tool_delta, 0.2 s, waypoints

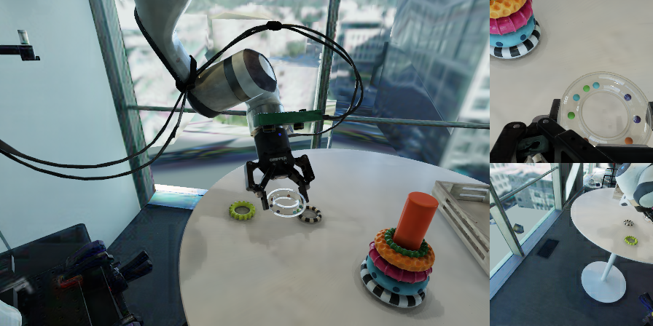R 86 335 435, 18 70 -69, -96 -3 -28, 84. Camera 426, 0 47 88, 100 0 0

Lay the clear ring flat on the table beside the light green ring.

R466520509502500502460
